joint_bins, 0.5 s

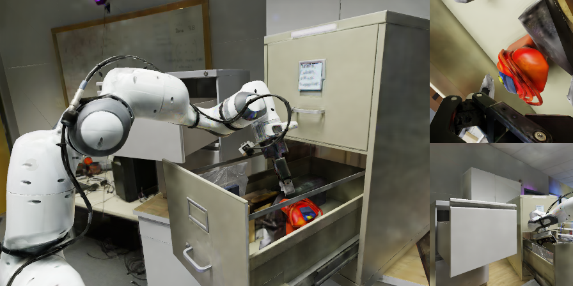R joints -8 12 -16 -92 -23 103 45, 542 -331 305, -15 -39 -91, 86 40 -32, 80. Camera -176 -545 642, 81 53 -24, 53 -84 -5

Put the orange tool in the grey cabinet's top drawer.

123 133 126 114 127 148 129 255
